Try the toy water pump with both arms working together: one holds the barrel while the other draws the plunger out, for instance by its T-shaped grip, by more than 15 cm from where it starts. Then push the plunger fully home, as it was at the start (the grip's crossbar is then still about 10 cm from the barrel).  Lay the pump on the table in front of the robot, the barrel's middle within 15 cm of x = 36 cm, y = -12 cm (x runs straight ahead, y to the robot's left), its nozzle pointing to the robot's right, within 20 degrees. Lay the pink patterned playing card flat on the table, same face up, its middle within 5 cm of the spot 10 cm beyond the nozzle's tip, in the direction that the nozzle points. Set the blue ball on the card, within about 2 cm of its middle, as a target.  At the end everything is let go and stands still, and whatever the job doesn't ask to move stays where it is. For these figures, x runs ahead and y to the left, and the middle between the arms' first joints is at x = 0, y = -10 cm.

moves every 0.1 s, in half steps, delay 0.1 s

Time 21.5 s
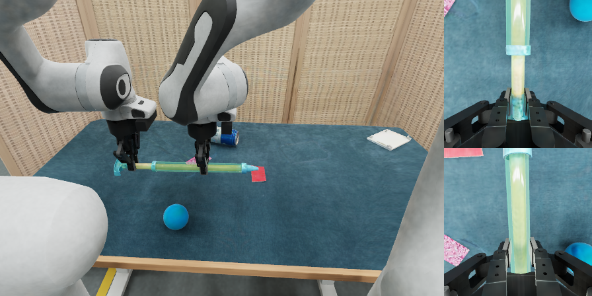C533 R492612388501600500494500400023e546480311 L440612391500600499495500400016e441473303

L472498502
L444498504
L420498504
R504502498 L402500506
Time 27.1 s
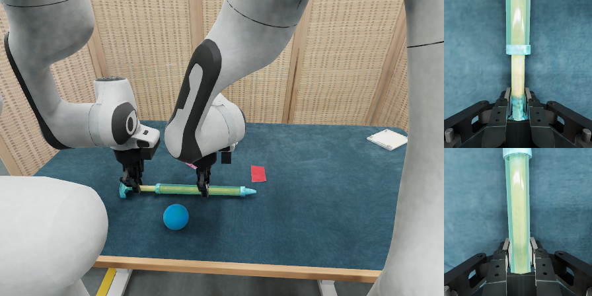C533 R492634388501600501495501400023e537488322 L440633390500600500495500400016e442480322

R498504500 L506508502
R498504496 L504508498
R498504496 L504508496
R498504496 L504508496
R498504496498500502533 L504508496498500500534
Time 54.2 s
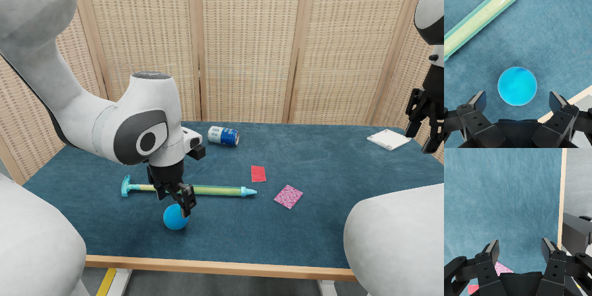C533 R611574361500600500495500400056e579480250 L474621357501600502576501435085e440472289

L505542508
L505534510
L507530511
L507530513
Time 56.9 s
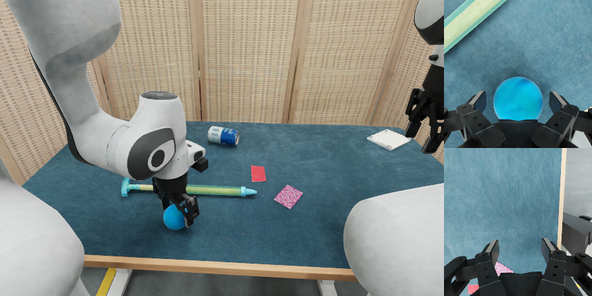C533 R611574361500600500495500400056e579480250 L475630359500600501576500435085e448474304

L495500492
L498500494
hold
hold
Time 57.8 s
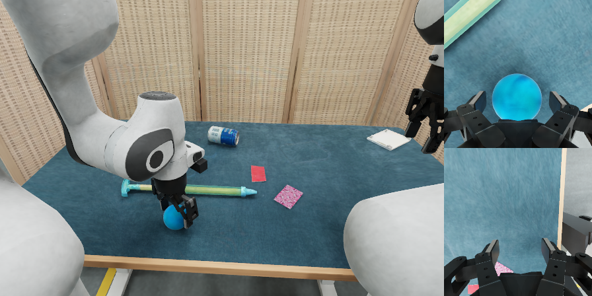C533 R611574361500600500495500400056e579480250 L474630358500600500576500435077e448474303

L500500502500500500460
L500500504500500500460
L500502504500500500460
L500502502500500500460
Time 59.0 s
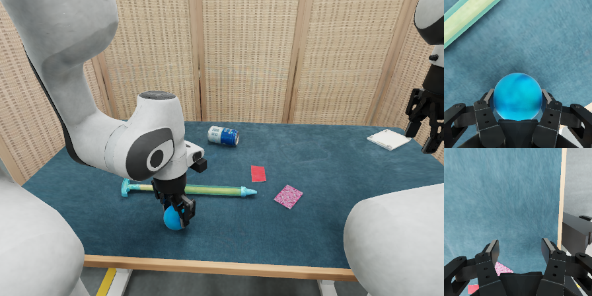C533 R611574361500600500495500400056e579480250 L474630358500600500576500435057e447473302

L513424507
L535420515
L558426520
L576448522
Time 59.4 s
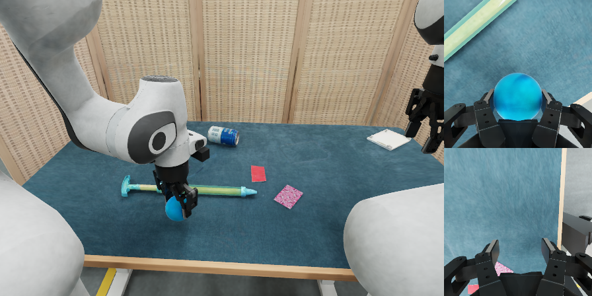C533 R611574361500600500495500400056e579480250 L477622360501600499576499435057e443472295

L590470521
L596488523
L598500524498496504490
L599512528496494504490
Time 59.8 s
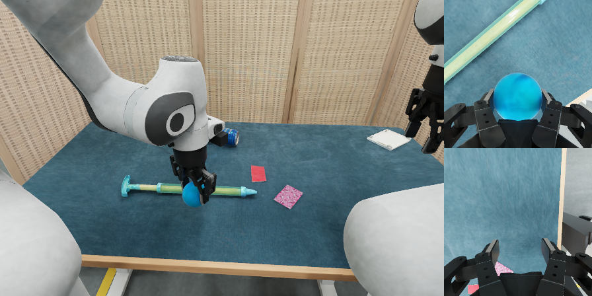C533 R611574361500600500495500400056e579480250 L489614364502600501575500434057e443472292

L599518530496494504490
L599522532496494504490
L601522532496494502490
L601520532496494502490
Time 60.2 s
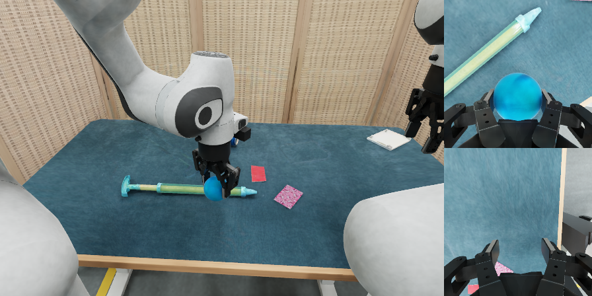C533 R611574361500600500495500400056e579480250 L502614368501600502575500434057e450473298

L601518532496494502490
L601518532496494502490
L601516532498494504490
L601516532498494504490
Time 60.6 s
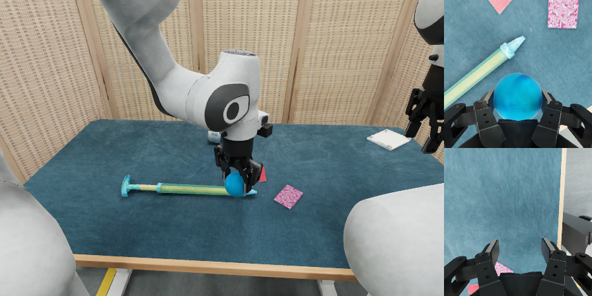C533 R611574361500600500495500400056e579480250 L516614372502600501575499434057e457475305

L601518532498496504490
L599518534
L599518536
L597520539500496504490
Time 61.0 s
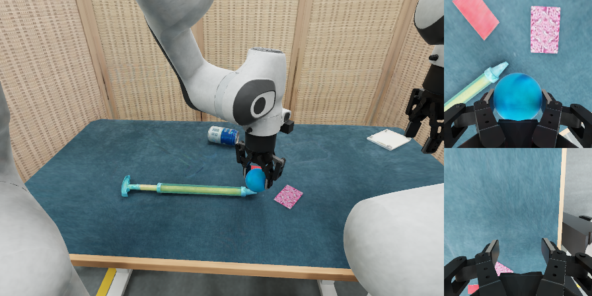C533 R611574361500600500495500400056e579480250 L530614376502600500575498434057e464479312

L597520539502496506490
L597524539502496506490
L597528539502496506490
L570526529502496506490
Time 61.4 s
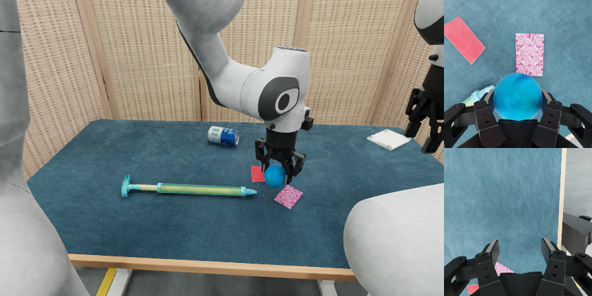C533 R611574361500600500495500400056e579480250 L543615381502600499575498434057e471483317

L560538527502496506490
L550544524502496506490
L542544523502496506490
L531548518502496506490
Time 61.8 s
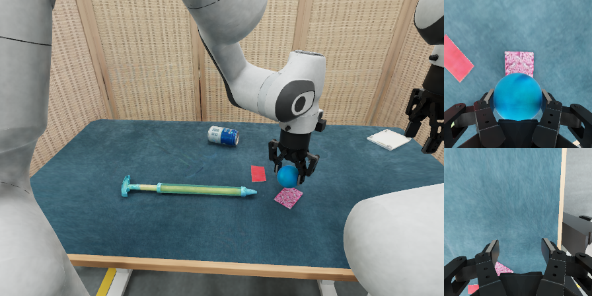C533 R611574361500600500495500400056e579480250 L552618384502600499575497434057e476488322

L519548513504496506490
L511546509504496506490
L509536509504496504490
L509532509506496502490
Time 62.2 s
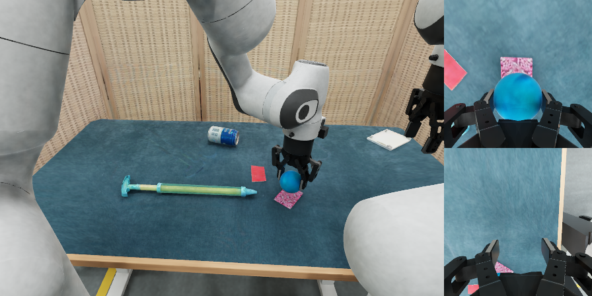C533 R611574361500600500495500400056e579480250 L554623384501600497575498434057e480492325

L509528511506496502490
L509526511506496502490
L509526511506496502490
L509528511506496502490
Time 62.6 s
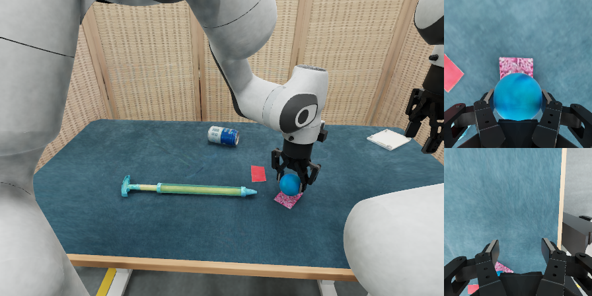C533 R611574361500600500495500400056e579480250 L554626384501600497575498434057e481493326

L509526511506496502490
L507526511506496502490
L507520511508496501490
L507518511508496501490
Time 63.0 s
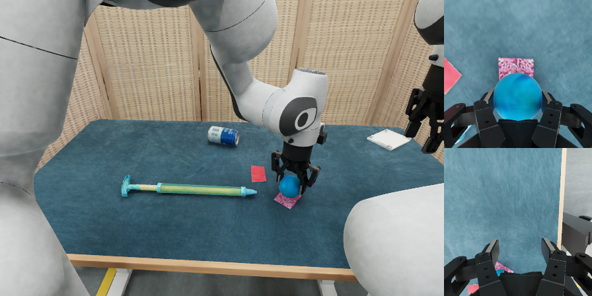C533 R611574361500600500495500400056e579480250 L554628384501600497575497434057e481494326

L507514511508496501490
L507514511506496502490
L507514510506496502490
L507514510506496502490
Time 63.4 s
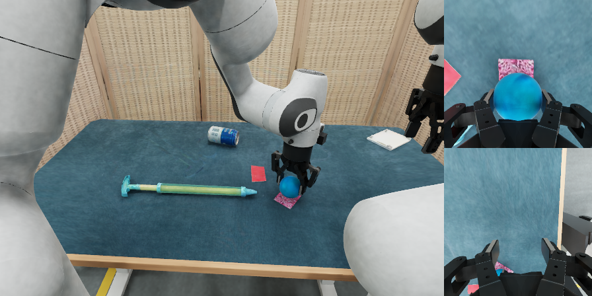C533 R611574361500600500495500400056e579480250 L555628384501600497576498435057e482494327

L507512508506498502490
L506510506
L504504504
hold
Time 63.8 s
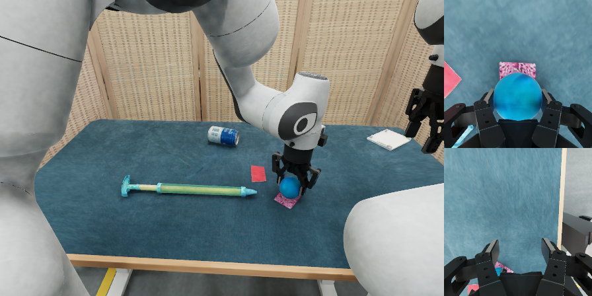C533 R611574361500600500495500400056e579480250 L555629385500600500576500435057e482495327

hold
hold
hold
L498500498500500500528
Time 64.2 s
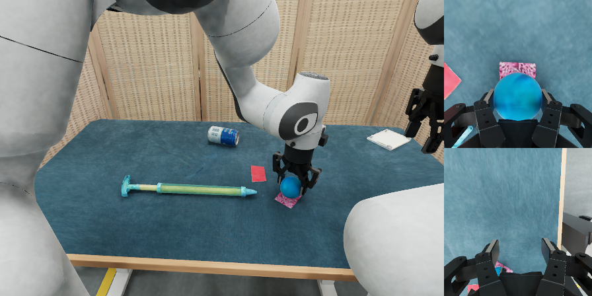C533 R611574361500600500495500400056e579480250 L556629386500600500576500435057e483495327

L498500498500500500528
L498500498500500500528
L498500498500500500522
L498500498500500500511
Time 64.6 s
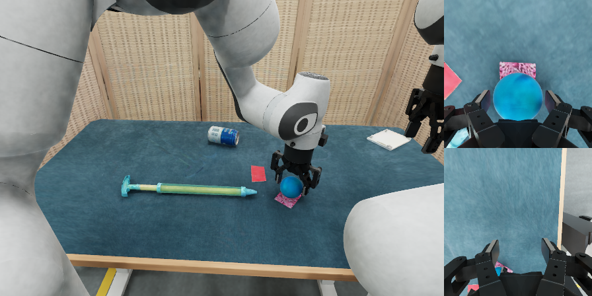C533 R611574361500600500495500400056e579480250 L556630386500600500576500435079e483495327

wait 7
L498484498
L498470498
L498442498
L498416498
L496394494
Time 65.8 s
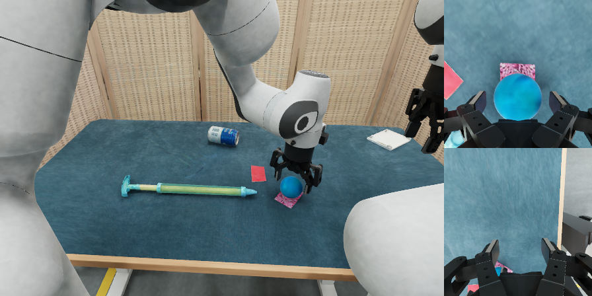C533 R611574361500600500495500400056e579480250 L556627386501600501576500435085e482494327

L493382492
L493382489
L495386486
L497406484494500500500
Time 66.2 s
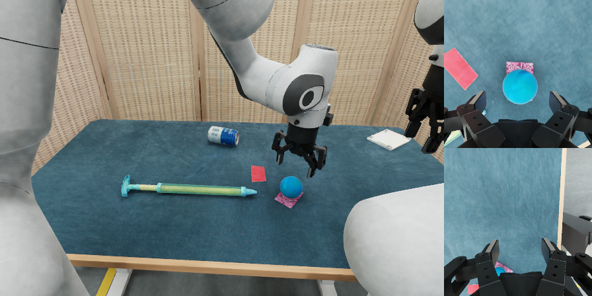C533 R611574361500600500495500400056e579480250 L556612388500600503576502435085e477489322

L499422484494500500500
L501450484492500501500
L503472486492500501500
L503486486492500499500
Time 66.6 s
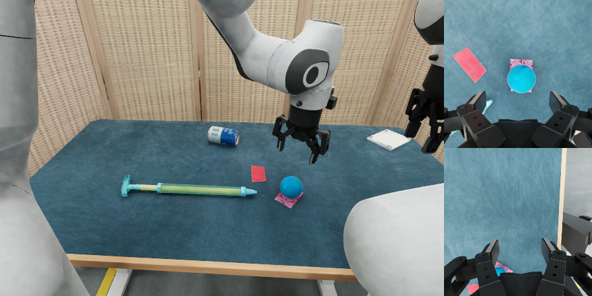C533 R611574361500600500495500400056e579480250 L555602387500600504576503435085e474485318

L505492486492500499500
L505492486492500499500
L505492486492500499500
L505490490494500498500
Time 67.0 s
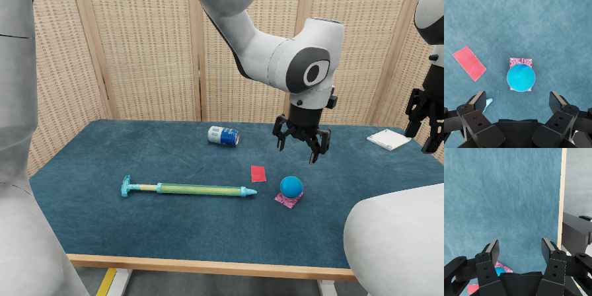C533 R611574361500600500495500400056e579480250 L555602387499600502577502436085e473485318

L504490494
L500492500
L498494502
L496496502
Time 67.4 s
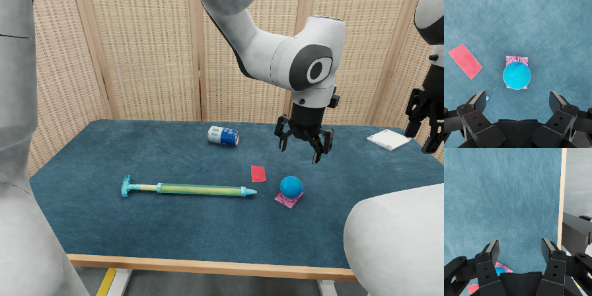C533 R611574361500600500495500400056e579480250 L556601385500600500577500436085e473485318

L496498502
hold
hold
hold
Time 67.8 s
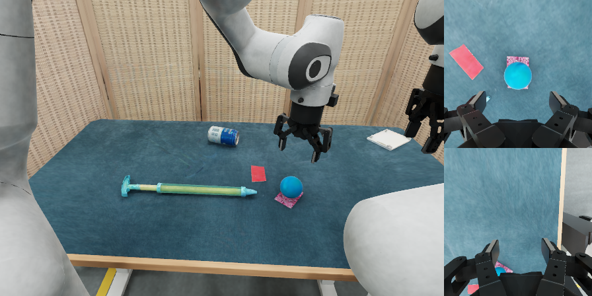C533 R611574361500600500495500400056e579480250 L556601386500600500577500436085e473485318

hold
hold
hold
hold
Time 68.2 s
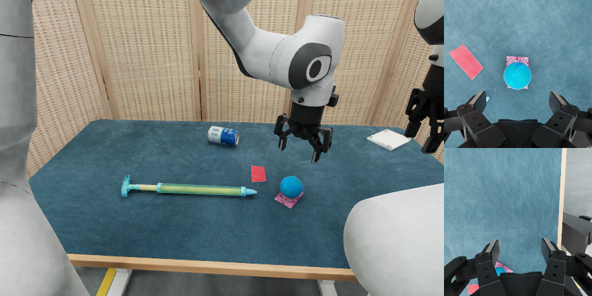C533 R611574361500600500495500400056e579480250 L556601386500600500576500436085e473485318

hold
hold
hold
hold
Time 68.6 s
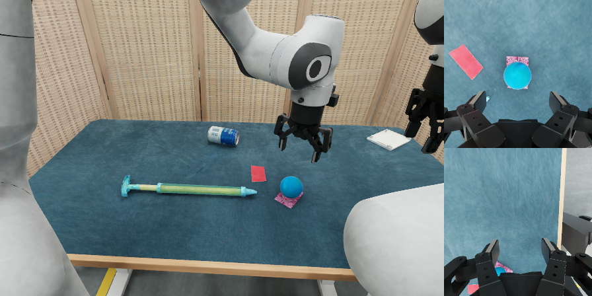C533 R611574361500600500495500400056e579480250 L556601386500600500576500436085e473485318

hold
hold
hold
hold
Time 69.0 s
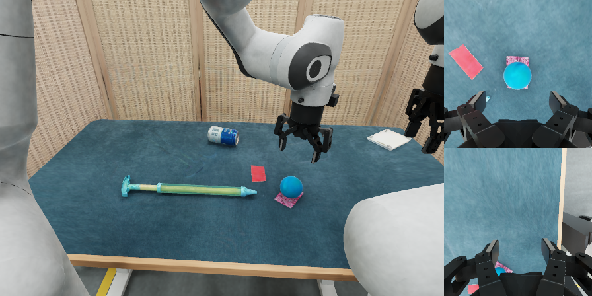C533 R611574361500600500495500400056e579480250 L556601386500600500576500436085e473485318

done
